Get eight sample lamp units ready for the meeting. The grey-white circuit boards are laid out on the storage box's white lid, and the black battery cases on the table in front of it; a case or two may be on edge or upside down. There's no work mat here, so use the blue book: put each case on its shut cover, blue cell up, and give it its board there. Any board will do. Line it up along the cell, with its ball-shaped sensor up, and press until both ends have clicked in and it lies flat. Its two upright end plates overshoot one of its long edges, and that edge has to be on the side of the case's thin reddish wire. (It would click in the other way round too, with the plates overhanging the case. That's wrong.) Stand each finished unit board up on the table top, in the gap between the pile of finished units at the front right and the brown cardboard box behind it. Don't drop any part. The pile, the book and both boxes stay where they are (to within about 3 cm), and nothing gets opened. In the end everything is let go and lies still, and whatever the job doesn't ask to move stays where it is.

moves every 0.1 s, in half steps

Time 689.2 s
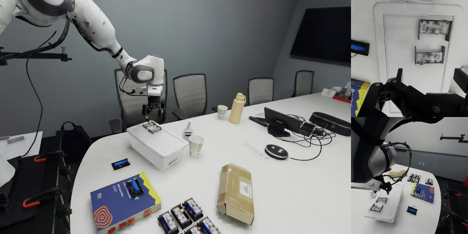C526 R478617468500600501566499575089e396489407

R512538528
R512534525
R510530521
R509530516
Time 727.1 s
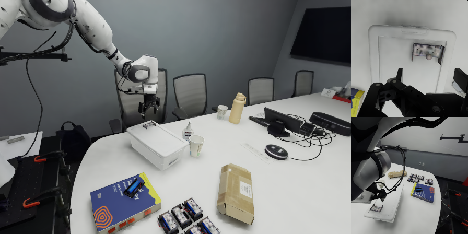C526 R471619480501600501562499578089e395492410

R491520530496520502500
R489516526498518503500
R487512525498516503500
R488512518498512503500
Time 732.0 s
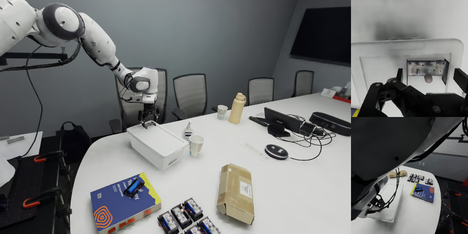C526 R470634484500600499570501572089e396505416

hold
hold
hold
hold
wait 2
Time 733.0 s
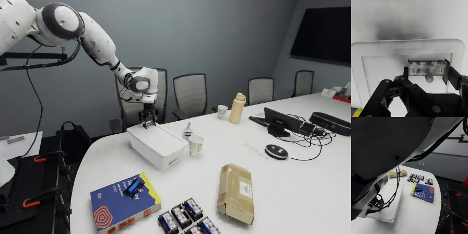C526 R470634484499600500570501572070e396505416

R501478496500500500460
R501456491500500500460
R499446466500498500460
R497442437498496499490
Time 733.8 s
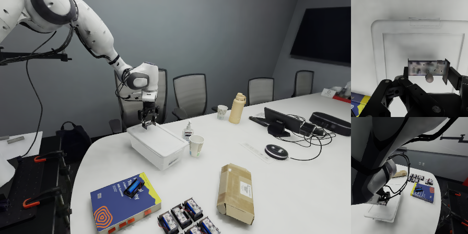C526 R470627471498600500566501575070e395493410

R491486392498490499490
R490486394499492497490
R492484395499492497490
R492484398499492497490
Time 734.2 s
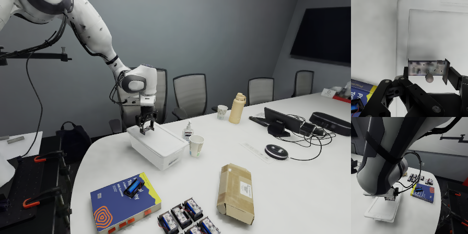C526 R470627456498600499563501578070e396487405

R494482399499490497490
R496482400499490497490
R497482398501490498490
R497482398501492498490
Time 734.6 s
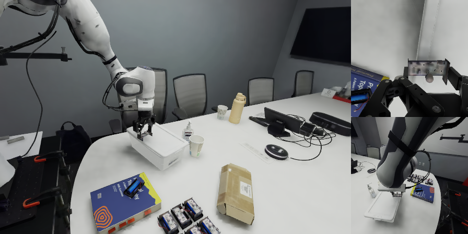C526 R469627442498600499559502581070e396481400

R499484400501492498490
R499484402502492497490
R498484404502492497490
R498484407502492497490
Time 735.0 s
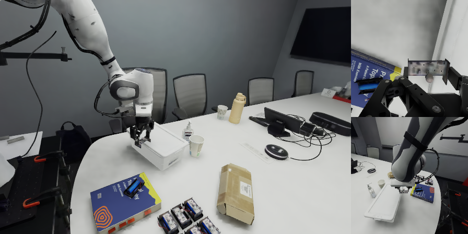C526 R469627427498600499556502583070e398477394

R497484408501492498490
R499484410501492498490
R499484410502492497490
R500484408502492497490
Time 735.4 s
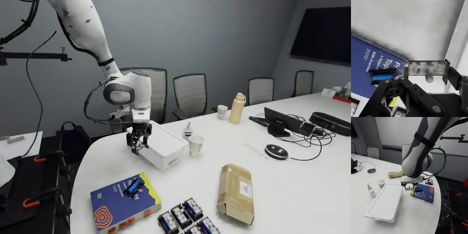C526 R468627413498600498552502586070e399474388

R501484406502492497490
R502484409504492498490
R503486410504492498490
R504490413504492498490
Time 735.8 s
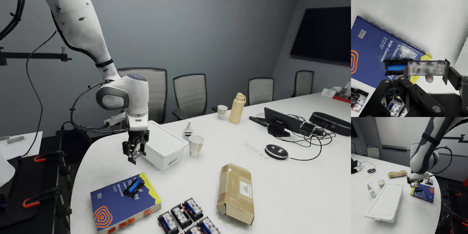C526 R467627398498600498548502588070e401471382

R504502416504492498490
R504514420502494497490
R505532433502496497490
R507542447
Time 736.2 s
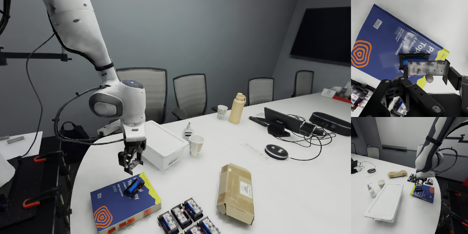C526 R467629387498600499544502590070e403470378

R510544464502498497490
R514548476
R516548487
R517544492
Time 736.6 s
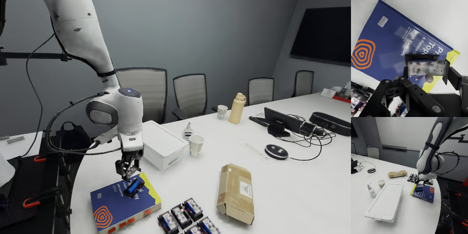C526 R465635382498600500543501590070e408473376

R521540497
R526536498
R526534498
R527526496
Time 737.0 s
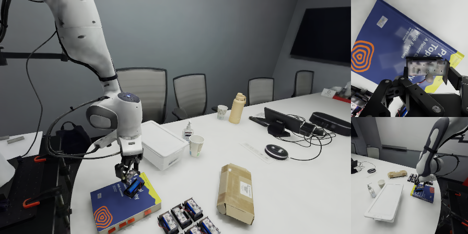C526 R465639382498600500543501590070e411476376

R526526498
R526526498
R524526500
R524522500
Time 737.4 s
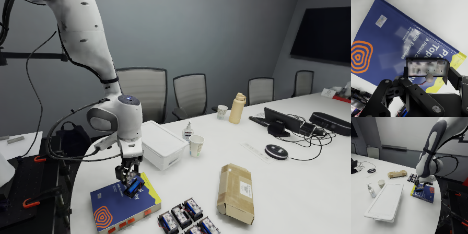C526 R465641382498600500543501590070e413477376

R524518500
R524514500
R524512500
R520510499
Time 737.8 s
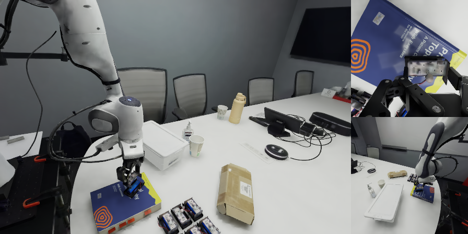C526 R466642382499600500543500590070e414479377

R514508497
R508506498
R503502499
hold
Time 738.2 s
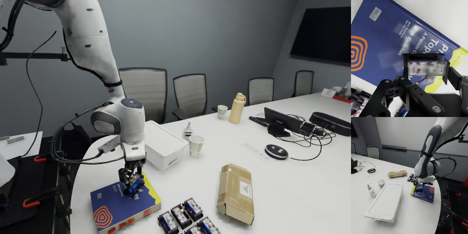C526 R468643381499600500544500590070e415480377

R497496501
R497496501
R497496501
R497496501
R497496501
R497496501
R497496501
R497496501
R500506500
R504516501
R504524501
R506530499
R507534497
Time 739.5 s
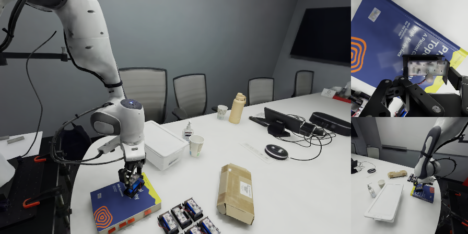C526 R468644382499600500544500590070e416481377

R507536497
R508536498
R508536498
R508536498
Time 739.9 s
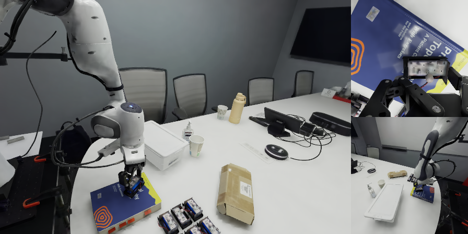C526 R468648382499600500543500590070e418483377

R508536498
R509538501
R507540500
R507544500
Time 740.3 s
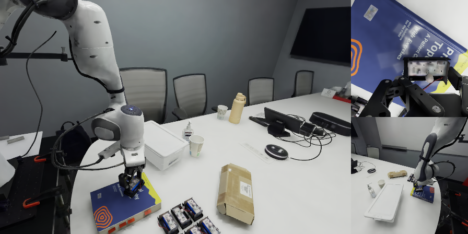C526 R468649382499600500544500590070e420485377

R507550500
R507550500
R507550500
R506526499
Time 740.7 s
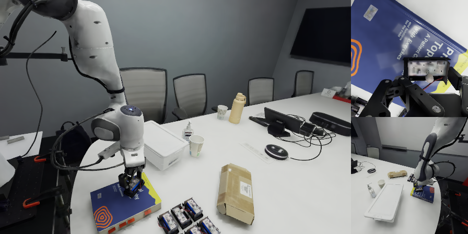C526 R468650382499600501544499590070e420485376

R504502498
R503480499
R501460498
R499460497
R494466498
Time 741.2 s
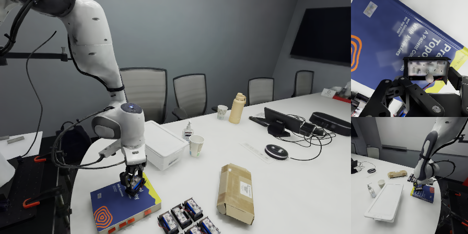C526 R469647382501600500543499590070e419484377

R489476498
R486484495
R487488494
R491490496
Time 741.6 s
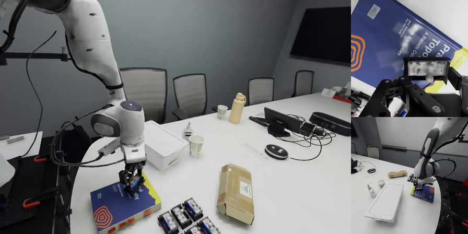C526 R468645381500600500543500590070e417482377

R496492499
R499496502
hold
hold
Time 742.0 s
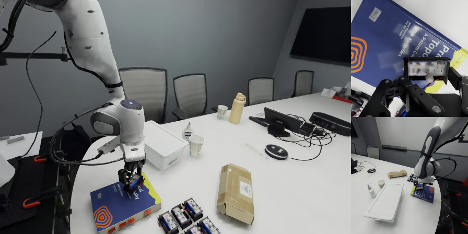C526 R468644381499600500544500590070e416481377

hold
hold
R508482488498492499490
R514462480500486500490
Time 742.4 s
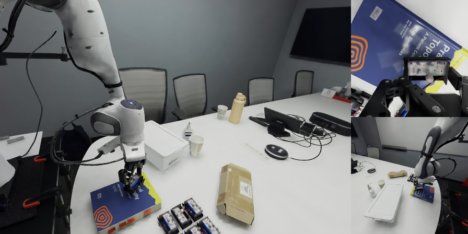C526 R468644381499600500542501591070e416480377

R525450459500472500490
R535446446500458500490
R541452433503448499490
R543460427503444499490
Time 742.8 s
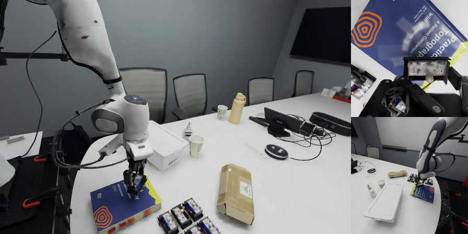C526 R473637373500600498526502597070e414476372

R545470424503442499490
R546476425502440501490
R550480430502440501490
R555482434503438499490
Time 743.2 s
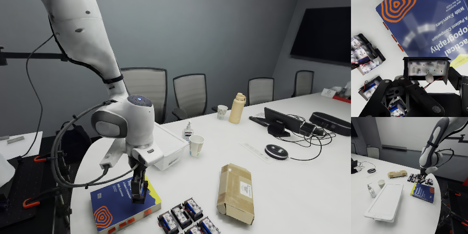C526 R479633361499600498499502600070e415474364

R559486436504438501490
R560490437504438501490
R562502438504440501490
R562514438506440499490
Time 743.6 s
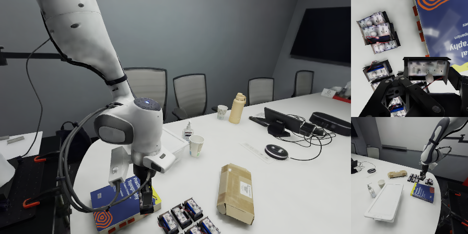C526 R485630350499600498471502596070e417475357

R559540446506444499490
R554568452503448499490
R546594468503460499490
R541612482503470499490
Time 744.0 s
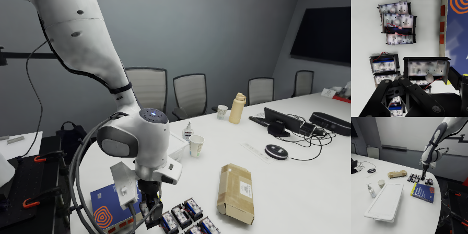C526 R489636342498600498451501587070e422479351

R538616497504480498490
R538610502503488495490
R537598506503492495490
R534570507505494493490
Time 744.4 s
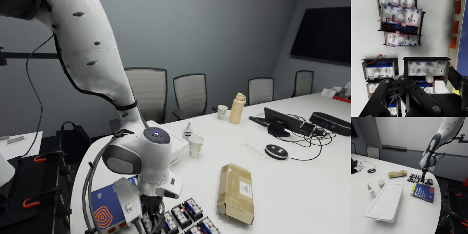C526 R490648341497600498447500585070e429488350

R533560505505494493490
R531550504505494493490
R527548504505494493490
R525548505505494493490
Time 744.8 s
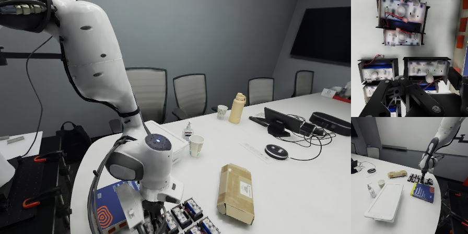C526 R492653341497600498446500584070e431493350

R524546504505496493490
R523542506503496495490
R518540505503496495490
R515538506505496493490
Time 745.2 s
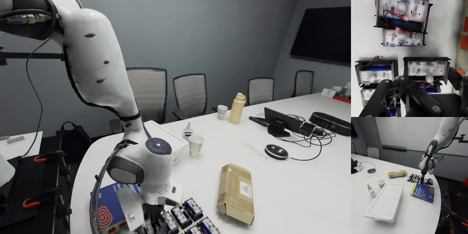C526 R492656341497600498446500584070e433495350

R513538506505496493490
R514534507505496493490
R515530506505496493490
R517524507505496493490
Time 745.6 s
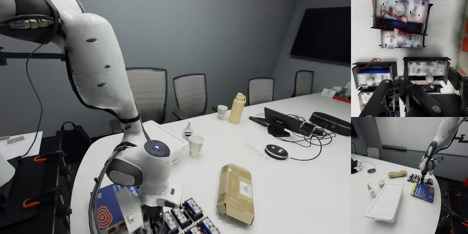C526 R491657341497600498446500584070e433496350

R518522505503496495490
R518520505503496495490
R518522505503496495490
R515520506503496495490
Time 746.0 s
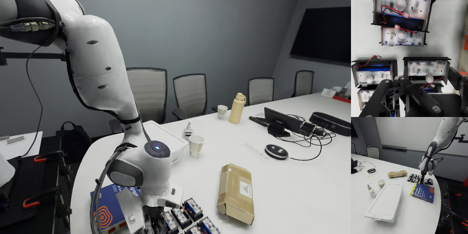C526 R492658341499600498445501584070e434497349

R511516502
R506510502
R503502502
hold
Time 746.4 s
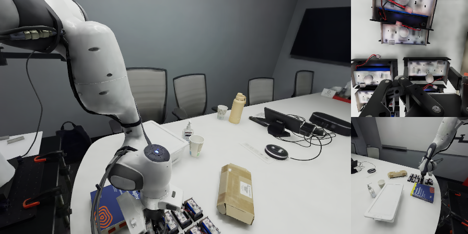C526 R493660341500600499444501583070e435499348

R501496503
R501496503
R501496503
R501496503
R501496503
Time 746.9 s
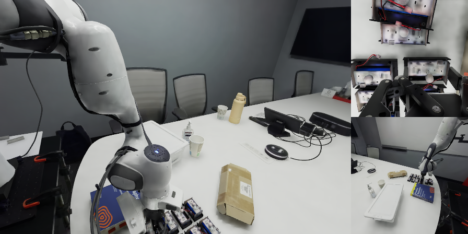C526 R493660341500600499445500583070e435499348

R501496503
hold
hold
hold
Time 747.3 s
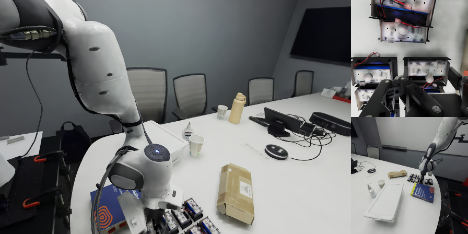C526 R494660342500600500445500583070e435499348

R497498498
R497498498
R497498498499500502514
R497498498499500502512
R497498498499500502512
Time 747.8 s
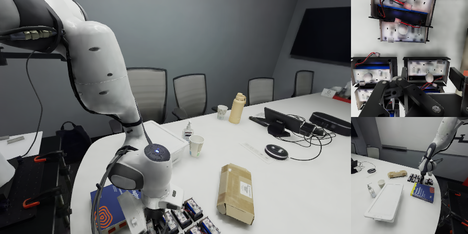C526 R494660342500600500445500583076e435499348

R497498498499500502505
R497472498
R495448497
R502422501
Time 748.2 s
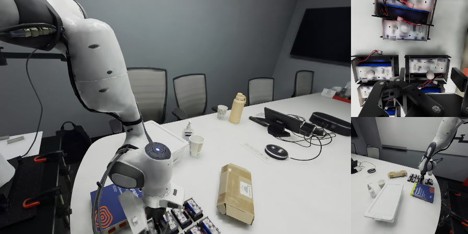C526 R495658342501600499444501583081e434497349

R504402505
R515398510
R524400514
R534408518
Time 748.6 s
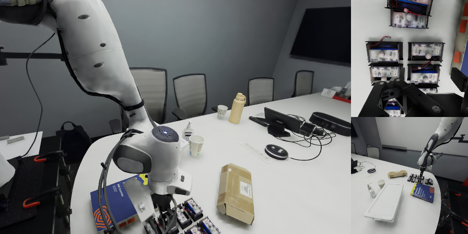C526 R500644343501600500443501582081e429489350

R541418518
R550424519
R555428518499506502500
R559430516499506502500
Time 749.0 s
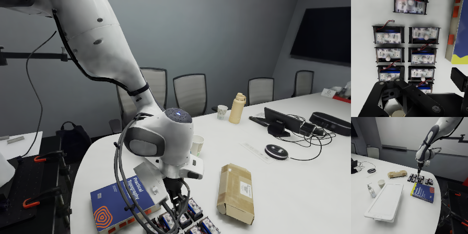C526 R507633348501600501443500582081e426484352

R560430515498506503500
R560430512498504503500
R563430511496504502500
R558436508496504502500
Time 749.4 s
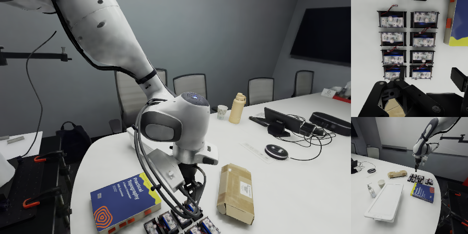C526 R517622352501600502443499582081e425483353

R553442505493504503500
R536462498493504503500
R518482491493504503500
R506496485493504503500
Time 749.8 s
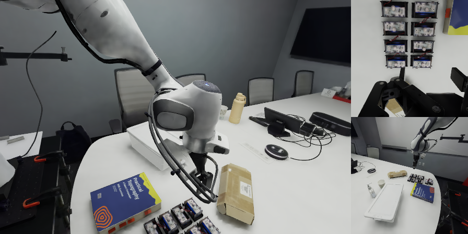C526 R522616354501600503443498582081e424482354

R500502483492506504500
R500504483492506504500
R500504483493504503500
R502504487494504501500
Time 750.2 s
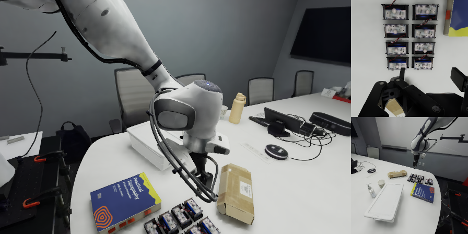C526 R522615353500600501444499583081e424482354

R502504489
R502504494
R502504497
R503504499
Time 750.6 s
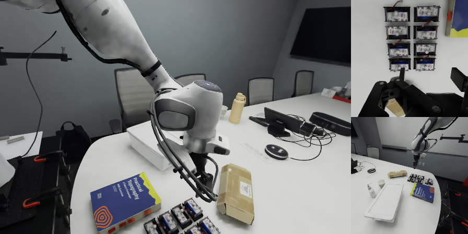C526 R522615352500600500445500584081e424483354

R502504501
hold
hold
hold
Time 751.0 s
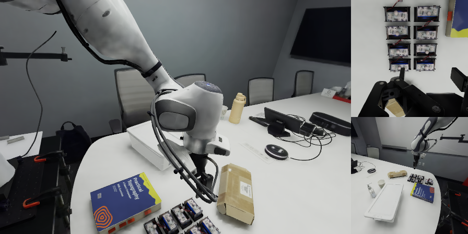C526 R522616352500600500445500584081e425483354

hold
hold
hold
hold
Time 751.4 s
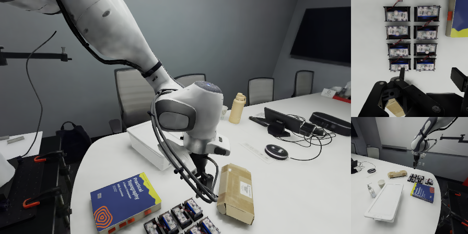C526 R522616352500600500445500584081e425483354

hold
hold
hold
hold
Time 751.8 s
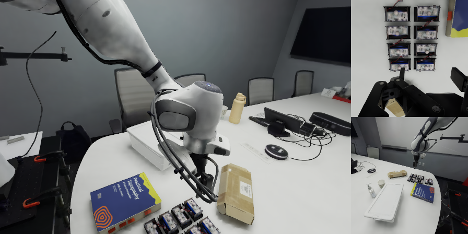C526 R522616352500600500445500584081e425483354

hold
hold
hold
hold
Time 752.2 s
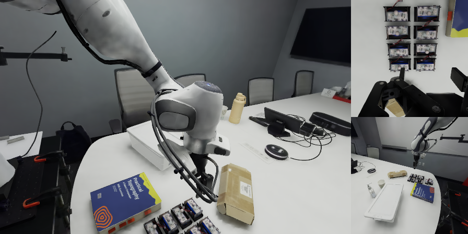C526 R522616352500600500445500584081e425483354

done
